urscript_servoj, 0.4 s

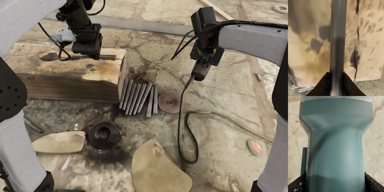R joints 16 116 92 -33 28 34, 504 -215 119, 57 -32 -75, -46 -89 3, 56. L joints -13 111 111 -76 -1 -100, 407 192 194, 23 -4 -97, 97 -6 24, 15. Camera -34 14 565, 60 2 -80, 4 -100 0
servoj([0.2849, 2.0302, 1.6004, -0.5840, 0.4877, 0.5972]) # right
rq_move(103) # right
servoj([-0.2317, 1.9319, 1.9421, -1.3351, -0.0159, -1.7416]) # left
rq_move(213) # left

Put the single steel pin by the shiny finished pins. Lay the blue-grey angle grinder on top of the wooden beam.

servoj([0.2840, 2.0278, 1.6003, -0.5632, 0.4913, 0.5969]) # right
rq_move(211) # right
servoj([-0.2570, 2.0043, 1.9919, -1.3445, -0.0408, -1.7653]) # left
rq_move(255) # left
